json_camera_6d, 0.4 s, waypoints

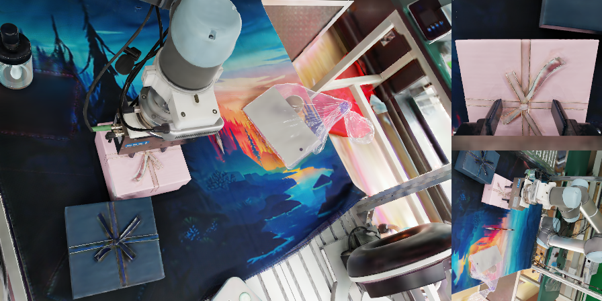R -152 -3 734, -39 40 83, -86 17 -48, 57. Camera 761, 39 -39 -83
{"arm": {"position": [-0.152, -0.003, 0.734], "rotation": [0.331, 0.902, -0.276, -0.860, 0.169, -0.481], "gripper": 0.057}}

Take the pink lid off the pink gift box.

{"arm": {"position": [-0.154, -0.002, 0.738], "rotation": [0.331, 0.903, -0.274, -0.860, 0.170, -0.480], "gripper": 0.056}}
